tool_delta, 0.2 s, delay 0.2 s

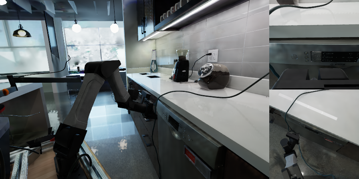R 112 354 768, 92 34 21, 21 2 -98, 0. Camera 257, -1 21 98, 100 5 0

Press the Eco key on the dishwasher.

R487508516497498497500
